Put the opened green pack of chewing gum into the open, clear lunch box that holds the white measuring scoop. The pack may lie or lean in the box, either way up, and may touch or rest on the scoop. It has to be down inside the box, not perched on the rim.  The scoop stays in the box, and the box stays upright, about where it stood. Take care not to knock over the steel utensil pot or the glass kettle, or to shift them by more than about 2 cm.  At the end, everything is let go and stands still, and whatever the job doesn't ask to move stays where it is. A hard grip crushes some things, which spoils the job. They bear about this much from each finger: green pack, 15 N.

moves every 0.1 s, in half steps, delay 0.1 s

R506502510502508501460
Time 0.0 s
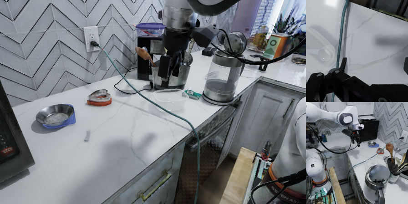C531 R517561382498600507455505411088e624485320

R511506519504516505460
R527514548511538510460
R542522573516558513460
R555526591521572515460
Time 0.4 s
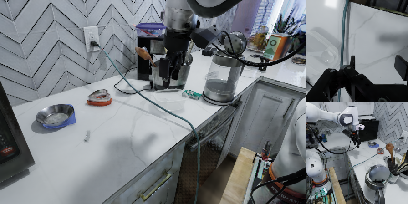C531 R518563386496600509442505418055e624485318

R563528597525576517460
R564528595527578518460
R564528591527580518465
R563530588527580518475
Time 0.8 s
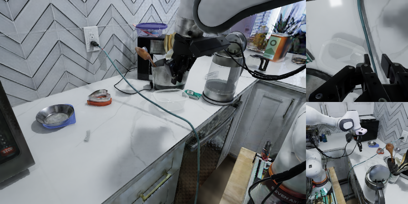C531 R526567401494598520415506448014e624486313

R562532590528580516486
R562534590528580516500
R561534592528580516500
R559536591528580516500
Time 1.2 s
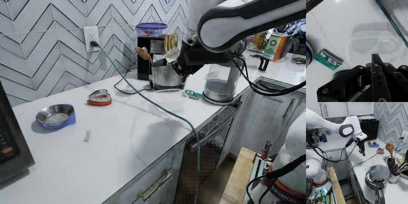C531 R535572415497594533401501487000e619487309

R557540592526580515500
R555544591525580517500
R552546592525578517500
R551548593523578516500
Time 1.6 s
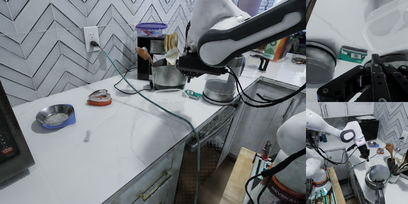C531 R544578428505590544404492528000e609486308

R549550592523578516500
R547550593522578518500
R544548594522578518500
R532540586519562516500
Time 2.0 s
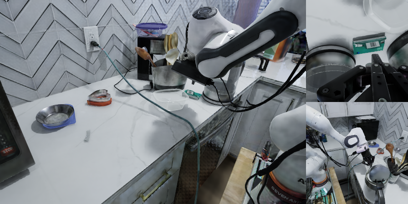C531 R554586440518585549424481562000e598485314

R523534579514544512500
R511524562509524509500
R503516547505512507500
R497506532504506505500
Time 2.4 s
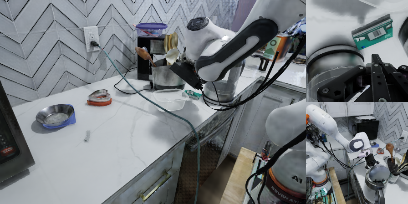C531 R558591448523584549437475574000e592484322

R494498521
R491496513
R492494512
R495494511
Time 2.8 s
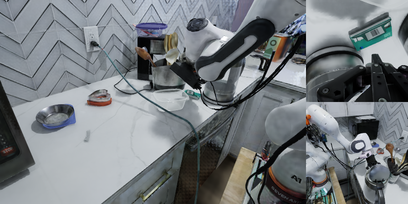C531 R558592449523584549439474574000e592484325

R496494512
R497496510
R496498507
R498500504
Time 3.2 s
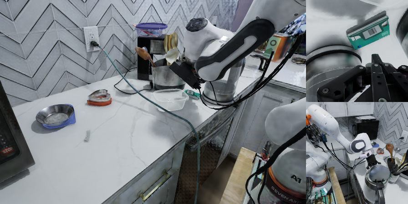C531 R558591451523583550439473574000e592484325

hold
hold
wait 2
R504508506499502497500
R507520513497504496500
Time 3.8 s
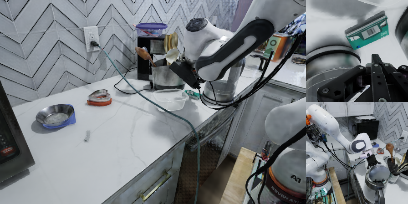C531 R557591451523583550439472574000e591484327

R512538524496508494500
R517552533494512490500
R515548528493510492500
R513550527494508495500
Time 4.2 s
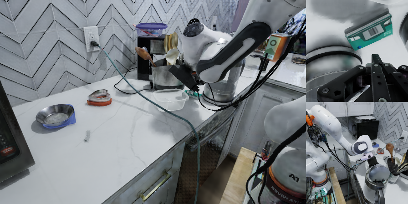C531 R560597454528582549440475576000e591484334

R512546524494508495500
R514540521496508494500
R510534516496506494500
R509530513497504496500
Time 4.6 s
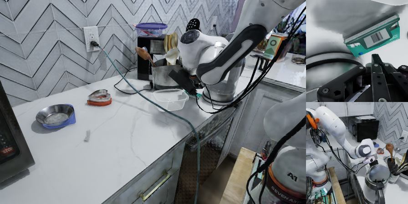C531 R561603458530583547442477578000e593484344

R508528511
R509528509
R510526507
R509520505
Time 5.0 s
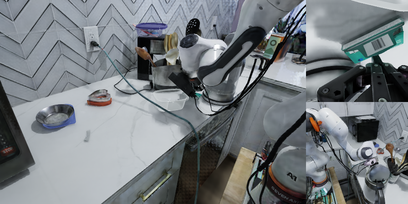C531 R562607460530583547442477578000e595485349

R510520503498502495500
R510518503498502495500
R509514500498502495500
R508510497
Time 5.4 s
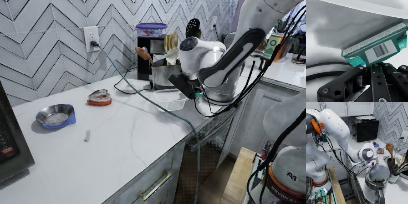C531 R562609461530583548442477578000e596485352

R509510496
R508510493
R508510493
R508510493
R508510493
R508510493
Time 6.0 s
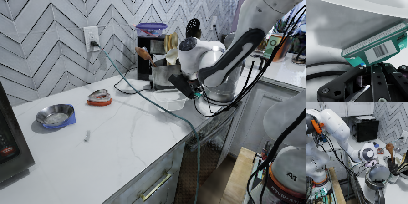C531 R562609461531583547442477578000e596485353

R500500500500500500500
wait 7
R496500491
R493502483497500501500
R486502457495500504500
R482502430493500505500
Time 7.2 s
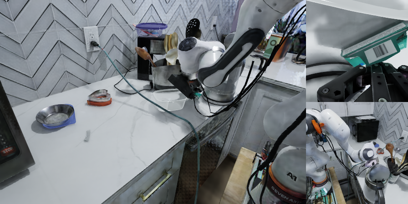C531 R561609461531583547442477578000e595485352

R488502404490500506500
R501502388487498507500
R522502381487498507500
R542502382488498505500
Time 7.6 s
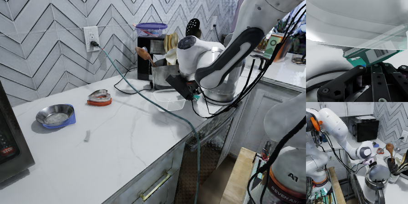C531 R558609450527586542444479580000e593484344

R555502387494498504500
R561502390
R557502388
R549500386
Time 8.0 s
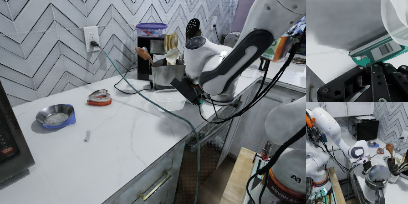C531 R563609437526588540444480580000e593484328

R531500386
R518502386
R501502393
R490502396
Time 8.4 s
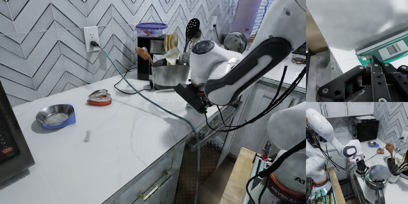C531 R562609423525588540443479580000e596485314

R483500410
R477500421
R483500442
R490502457
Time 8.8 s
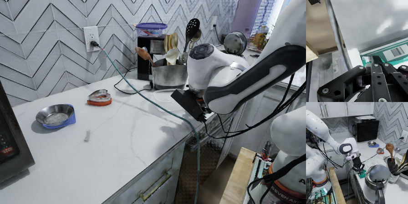C531 R557609412525588540442480579000e600487306

R501502471
R509506482
R509486482
R508464479
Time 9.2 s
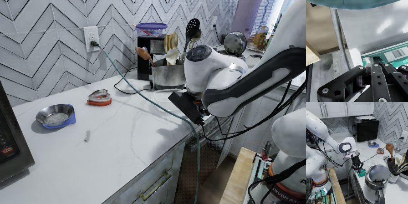C531 R556609410525588540442480579000e601488304

R504434475
R498406474
R497418483
R500444487e541522456
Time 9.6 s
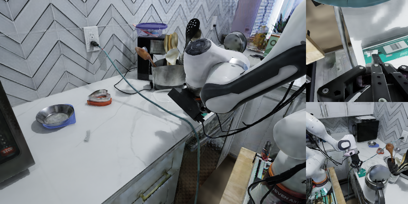C531 R555601407526588540444480580000e605489300

R507476490
R509496491
R500500500500500500500
hold
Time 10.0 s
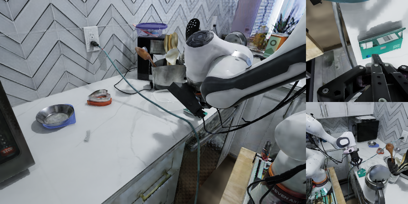C531 R554598406526587541443479580000e608491297

hold
hold
hold
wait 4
R497496501
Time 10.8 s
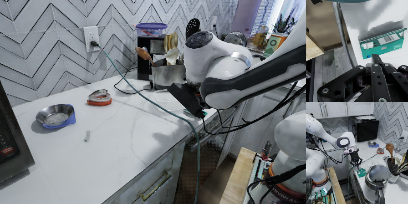C531 R555599407527587541444479580000e608491297

hold
hold
hold
hold
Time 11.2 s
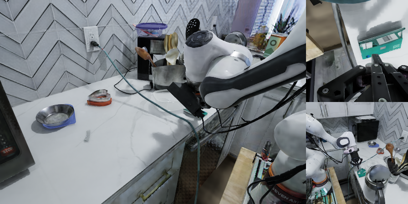C531 R554598407526587542444479580000e607491297

hold
hold
hold
R503500499
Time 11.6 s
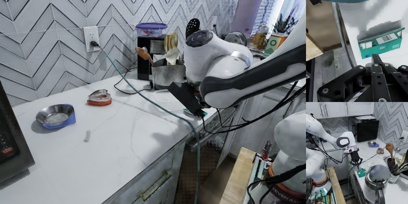C531 R554598407526587542443479580000e607491296

R503498499
R500492500493518510540
R500486500488536519540
R499480502482552527540
R500476504477562528540
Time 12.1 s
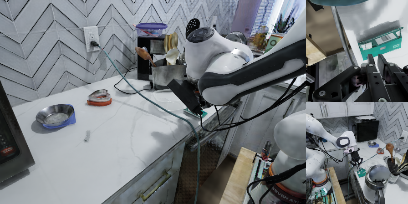C531 R554597407523590536455478586022e607491297

R497478505473566531540
R493484505473570531540
R489490508470570532539
R489492508468570531529
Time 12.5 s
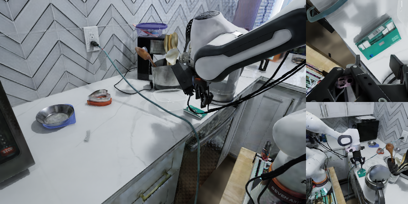C531 R554593408515597520487482598060e606489300

R490496511468570531520
R490496511468570531510
R489500512467570530500
R489500512467570530500
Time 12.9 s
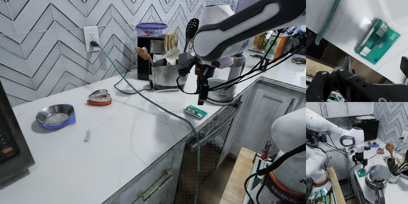C531 R552592411500600505521495598080e604487306

R489502512467570530500
R489504512467570530500
R491504509469562527500
R493504505471554521500
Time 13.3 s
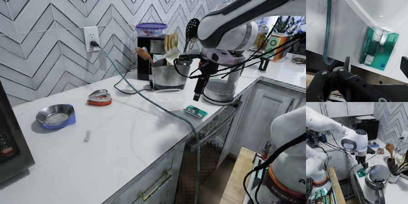C531 R551592414482598496550513585080e604485311

R493504501475542514500
R493504496479530510500
R495504493484520505500
R496502491486514502500
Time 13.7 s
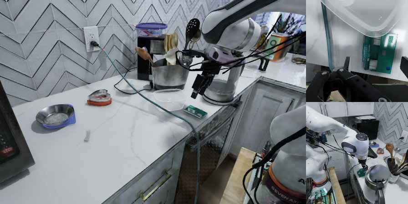C531 R550592415474596493561522576080e604485314

R497502492487510500500
R498502490487508498500
R500502491489506499500
R498502495491504500500
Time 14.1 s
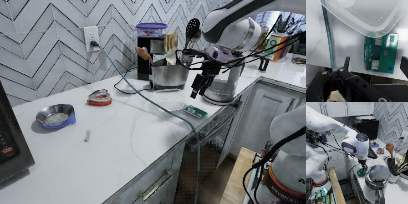C531 R550592414473596491563525573080e604484315

R499502497494502499500
R497502496
hold
hold
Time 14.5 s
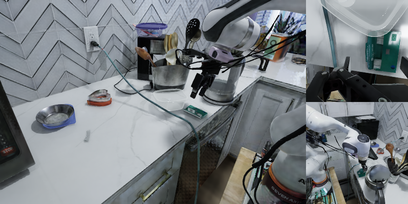C531 R550592414472595489564527571080e604484316

hold
R504500500
R506500501
R506500501
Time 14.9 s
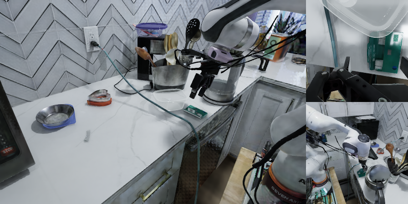C531 R550592414473596488564527572080e604484317

R504500500
hold
hold
hold
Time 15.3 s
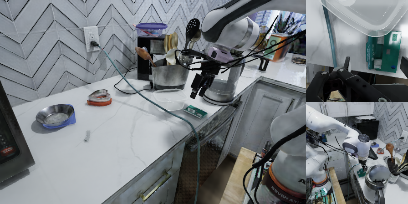C531 R550592414473596488564527572080e604484317

R501508503
R500522504
R499544506
R497568510500502500500
R495582513
R495584515
R493574514
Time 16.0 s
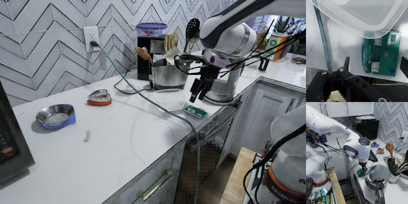C531 R551600415475596488566526571080e603483322

R495558515
R496546516
R497538514504500505500
R496530512504500505500
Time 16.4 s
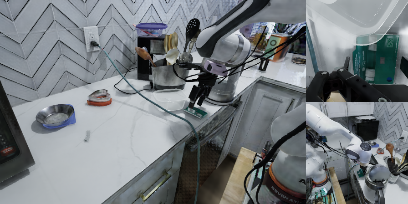C531 R551607417475596488566526570080e602482328

R497528510504500506500
R498526508504498506500
R499526506504498506470
R498524504502498505470
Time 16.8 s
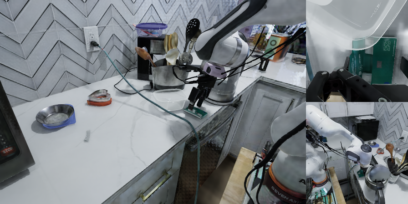C531 R551609418475596488566525571077e601482331

R498520504502498505473
R496516503502500505483
R496514503504500506494
R496512503504500506500
